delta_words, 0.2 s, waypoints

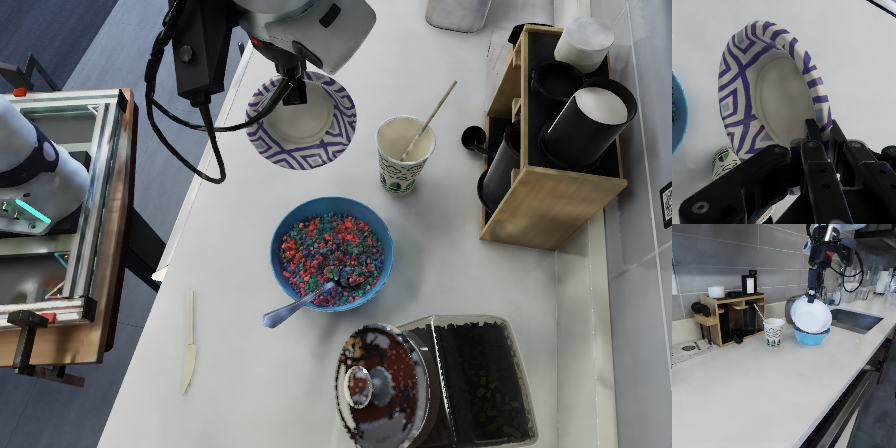R -59 426 419, -2 93 36, -12 -36 93, 11. Camera 651, -1 90 45, 100 1 0

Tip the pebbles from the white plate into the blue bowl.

R left 15 down 4 away 31 tipnear 8 ccw 5 tipright 1 close 11
